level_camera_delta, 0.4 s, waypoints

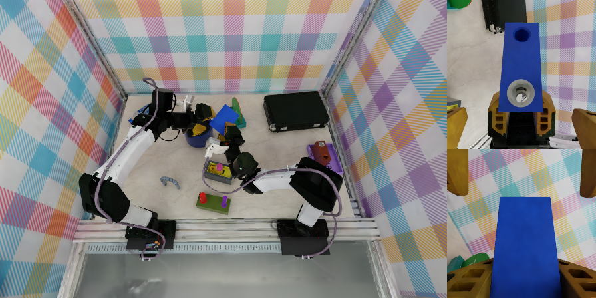R -3 694 494, -27 -18 94, 42 -90 -5, 40. L -66 664 498, 87 42 25, 44 -89 -5, 92. Camera 967, -1 87 50, 100 1 0

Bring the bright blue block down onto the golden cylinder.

R500500500500500500460 L535514512502500499501
